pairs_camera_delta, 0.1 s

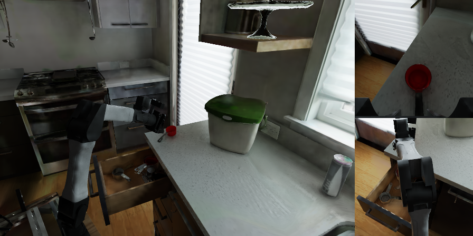R -96 67 1098, 53 18 83, 75 34 -56, 41. Camera 603, 1 -90 -44

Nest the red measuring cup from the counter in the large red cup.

position x=+4 y=+4 z=-1 rotation rx=-0.6 ry=+0.1 rz=-0.7 grip=+1
